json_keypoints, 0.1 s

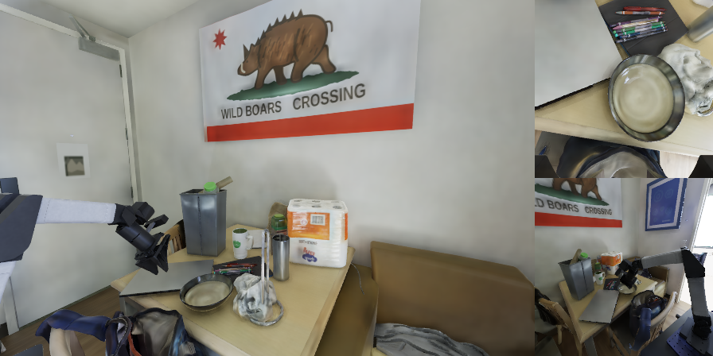R 430 89 175, 57 -18 -80, 26 -89 38, 46. Camera 70 -605 572, 82 56 -12, 56 -83 -1
{"arm": {"points": [361.8, 110.3, 271.1, 422.0, 117.9, 162.5, 438.8, 59.5, 187.7]}}

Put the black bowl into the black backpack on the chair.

{"arm": {"points": [385.0, 128.4, 244.7, 434.5, 122.9, 130.5, 457.5, 69.1, 162.6]}}
